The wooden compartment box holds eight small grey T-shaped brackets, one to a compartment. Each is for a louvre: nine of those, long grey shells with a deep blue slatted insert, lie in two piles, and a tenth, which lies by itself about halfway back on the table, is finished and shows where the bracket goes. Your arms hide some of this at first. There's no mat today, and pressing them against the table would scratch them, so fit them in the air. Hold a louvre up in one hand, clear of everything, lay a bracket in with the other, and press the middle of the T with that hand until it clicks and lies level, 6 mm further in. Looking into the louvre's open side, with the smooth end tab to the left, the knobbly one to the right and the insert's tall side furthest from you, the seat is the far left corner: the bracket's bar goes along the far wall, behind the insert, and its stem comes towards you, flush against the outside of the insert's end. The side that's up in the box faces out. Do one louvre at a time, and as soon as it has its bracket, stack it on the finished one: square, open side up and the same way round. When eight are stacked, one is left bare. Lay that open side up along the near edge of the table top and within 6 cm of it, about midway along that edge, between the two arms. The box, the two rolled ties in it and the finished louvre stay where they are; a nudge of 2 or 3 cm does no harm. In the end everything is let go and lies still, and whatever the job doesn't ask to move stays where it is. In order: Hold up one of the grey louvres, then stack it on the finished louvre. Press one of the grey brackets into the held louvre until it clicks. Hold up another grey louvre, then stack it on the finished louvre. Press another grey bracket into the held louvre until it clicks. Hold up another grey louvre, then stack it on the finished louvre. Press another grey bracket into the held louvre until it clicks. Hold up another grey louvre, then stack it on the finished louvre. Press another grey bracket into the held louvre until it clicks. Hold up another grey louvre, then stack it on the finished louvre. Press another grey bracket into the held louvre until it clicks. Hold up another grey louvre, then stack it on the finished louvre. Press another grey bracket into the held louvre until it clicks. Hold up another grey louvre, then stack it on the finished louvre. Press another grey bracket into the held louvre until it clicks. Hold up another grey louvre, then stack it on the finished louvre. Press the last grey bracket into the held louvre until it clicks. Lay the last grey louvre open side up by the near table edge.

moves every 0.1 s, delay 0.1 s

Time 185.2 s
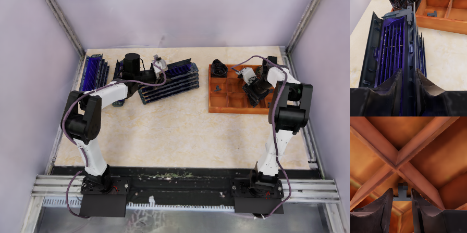C561 R580735395477594524574502567026 L485702411589528536530522407018

R500502501 L503511504
R500502501 L501508503
R500502501 L500502502
R500502501
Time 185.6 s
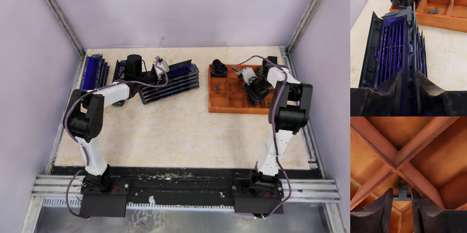C561 R580735395477594524575501567026 L485705412589529536531522407018

hold
hold
hold
hold
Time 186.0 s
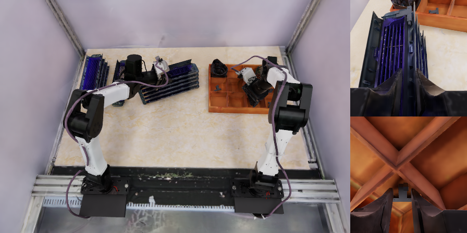C561 R580735396477594524575501567026 L485705412589529536531522408018

L500498500500500500514
L500496500500500500506
L500495500500500500521
L500497499499500500512
L500498498498500500511
